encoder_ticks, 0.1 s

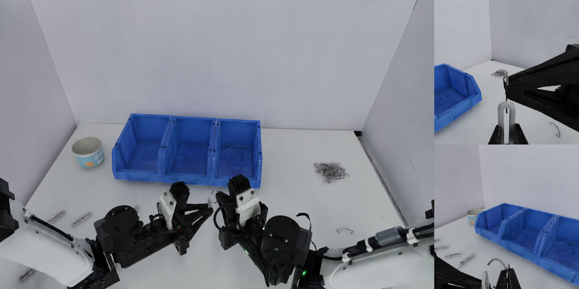R joints 67 101 42 58 33 0, 262 -7 219, 83 56 -1, 56 -83 1, 3. L joints -56 101 31 70 -1 0, 254 26 188, 57 -82 -1, -82 -57 0, 12. Camera -133 0 706, 76 1 -65, 2 -100 2
2814,3199,2525,2712,2425,2045,3,1410,3196,2398,2842,2039,2045,12

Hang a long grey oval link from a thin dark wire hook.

2813,3199,2524,2709,2421,2045,2,1410,3208,2401,2839,2043,2046,9
